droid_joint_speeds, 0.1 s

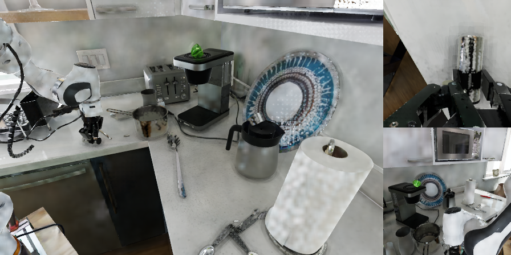R joints 32 3 0 -134 17 137 81, 416 303 26, -10 18 -98, 88 47 0, 31. Camera 127 -544 548, 64 56 -52, 64 -77 -3

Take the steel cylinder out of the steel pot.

[0.00, 0.00, 0.00, 0.00, 0.00, 0.00, 0.00, 0.49]
